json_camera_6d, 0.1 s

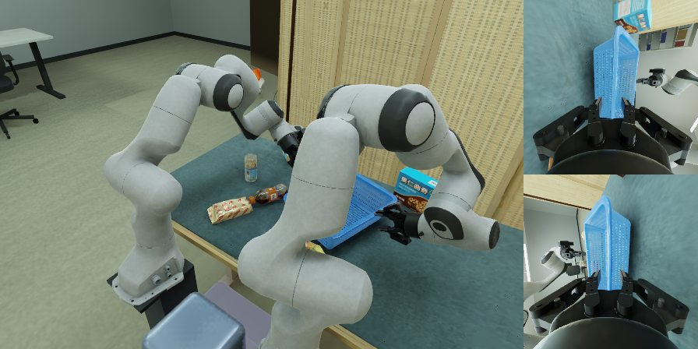R 388 149 1071, -51 1 86, 29 95 16, 40. L 179 -18 1311, 50 81 -30, 30 -49 -82, 40. Camera 856, 1 -82 -57
{"right": {"position": [0.388, 0.149, 1.071], "rotation": [0.812, -0.325, 0.484, 0.286, 0.946, 0.155], "gripper": 0.040}, "left": {"position": [0.179, -0.018, 1.311], "rotation": [0.810, -0.326, 0.488, 0.299, -0.485, -0.821], "gripper": 0.040}}

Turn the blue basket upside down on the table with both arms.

{"right": {"position": [0.378, 0.149, 1.086], "rotation": [0.812, -0.325, 0.484, 0.287, 0.945, 0.155], "gripper": 0.040}, "left": {"position": [0.188, -0.001, 1.302], "rotation": [0.810, -0.326, 0.487, 0.298, -0.486, -0.822], "gripper": 0.040}}
